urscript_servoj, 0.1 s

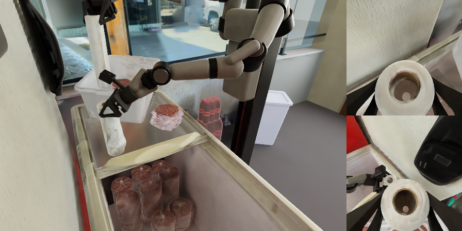R joints -88 34 -58 -60 68 36 -38, 682 -102 468, 54 62 -57, 75 -66 0, 58. L joints -48 20 -43 -69 50 28 -3, 715 51 196, 71 -43 -56, -52 -86 1, 67. Torso joints 697. Base. Camera 792 713 538, -40 -76 -51, -89 46 0
servoj([-1.5401, 0.5856, -1.0151, -1.0558, 1.1831, 0.6244, -0.6693]) # right
rq_move(91) # right
servoj([-0.8393, 0.3408, -0.7492, -1.1987, 0.8656, 0.4943, -0.0495]) # left
rq_move(65) # left
set_torso([0.697])
set_base([0.000, 0.000, 0.0000])

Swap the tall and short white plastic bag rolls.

rq_move(113) # right
servoj([-0.8731, 0.2017, -0.6955, -1.0035, 0.7670, 0.4858, -0.1201]) # left
rq_move(95) # left
